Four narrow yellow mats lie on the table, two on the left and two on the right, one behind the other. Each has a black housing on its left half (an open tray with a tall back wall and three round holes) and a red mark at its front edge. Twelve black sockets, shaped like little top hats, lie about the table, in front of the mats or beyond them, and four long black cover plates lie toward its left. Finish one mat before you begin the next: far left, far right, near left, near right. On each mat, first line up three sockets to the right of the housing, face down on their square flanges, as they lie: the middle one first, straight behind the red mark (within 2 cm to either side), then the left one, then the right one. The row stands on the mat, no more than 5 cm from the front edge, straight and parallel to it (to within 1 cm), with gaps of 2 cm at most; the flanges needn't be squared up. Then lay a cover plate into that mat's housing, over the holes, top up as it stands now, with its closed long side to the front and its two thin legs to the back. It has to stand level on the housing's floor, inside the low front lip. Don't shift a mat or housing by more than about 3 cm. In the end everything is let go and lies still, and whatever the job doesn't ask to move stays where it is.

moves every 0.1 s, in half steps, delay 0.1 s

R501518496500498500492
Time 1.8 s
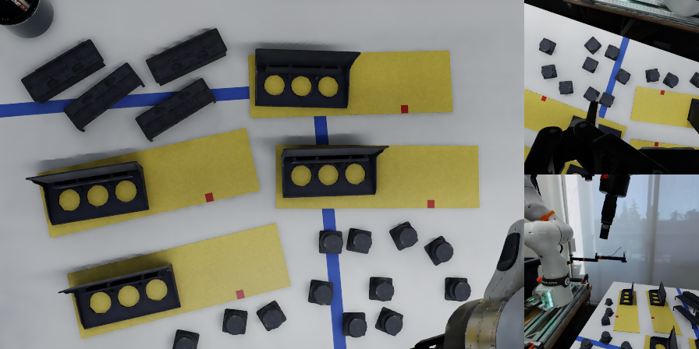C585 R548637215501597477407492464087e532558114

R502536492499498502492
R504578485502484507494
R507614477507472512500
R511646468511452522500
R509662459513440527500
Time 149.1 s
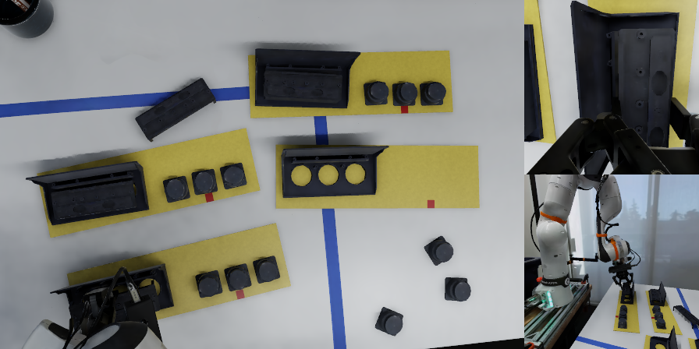C585 R447729209500597526517525405049e490568172

R507514498502498484490
R510518507501498490490
R513520512500498492490
R513520512500498492490
R511518513502498492490
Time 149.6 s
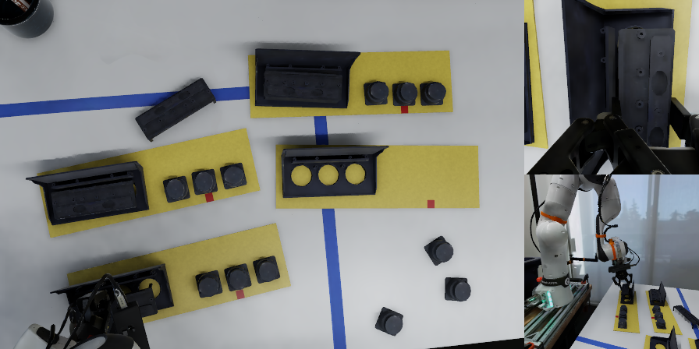C585 R446732208506596526518525405049e487569172

R509516511502498494490
R507512510502498494490
R508508508502498494490
R506506508
R507504506
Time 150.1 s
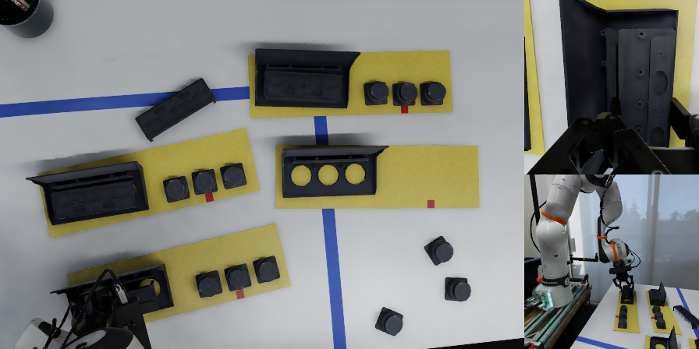C585 R446734209507596526518524405049e486571174

R509502507
R509502505
R509500505
R509500505
R507500504
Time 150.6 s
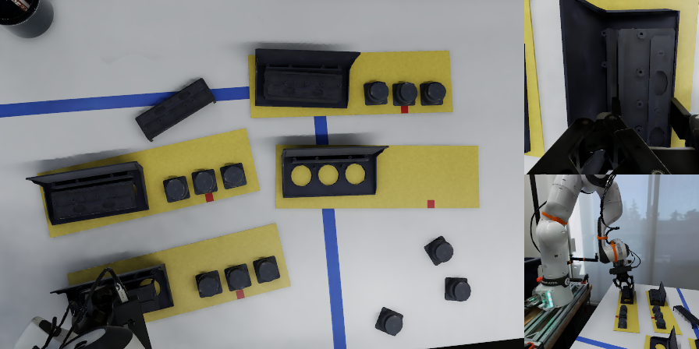C585 R447735209508596526518524405049e485571174

R503498503
hold
hold
hold
hold
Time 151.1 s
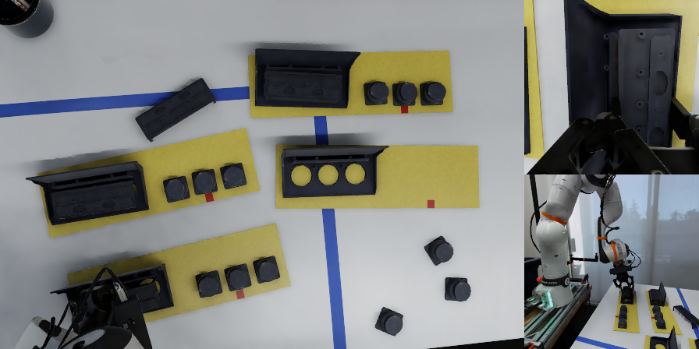C585 R447735210509596527520525405049e485571174

hold
R500500500
R499502504
R499502502
R499504502
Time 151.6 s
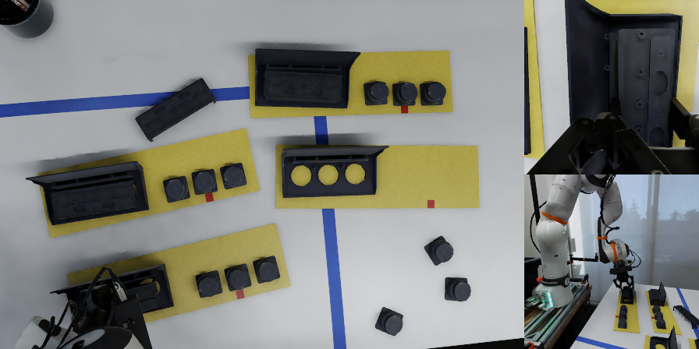C585 R447734210509596527520525405049e485571174

R498506499
R498506499
R498508499
R500508500
R500508500
R498508499
R498508499499500502514
R498506499499500502508
R498504499499500502508
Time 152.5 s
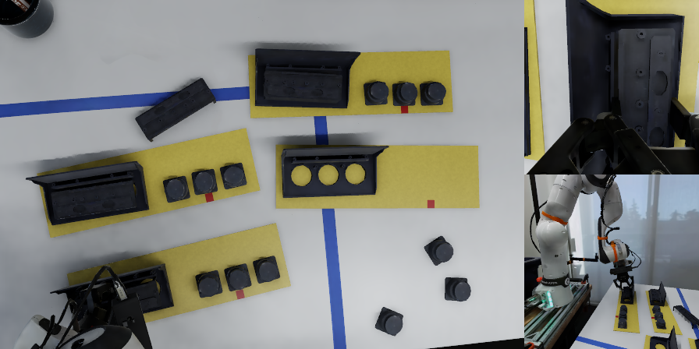C585 R447735210509596527520525405054e484572174

R496502499
hold
hold
hold
hold
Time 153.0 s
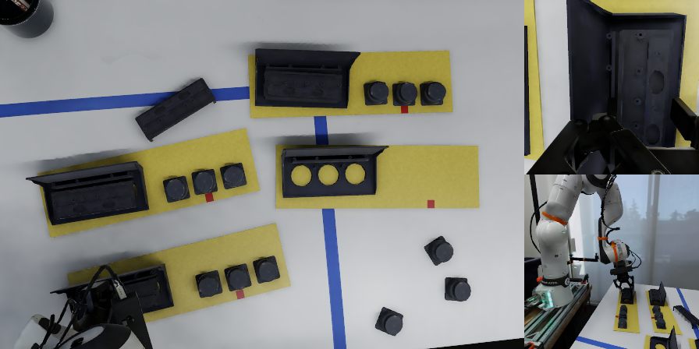C585 R447735210509596527520525405056e484572174

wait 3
R503494497
R504488495
R513470485
R521452477
R566438467498510501500
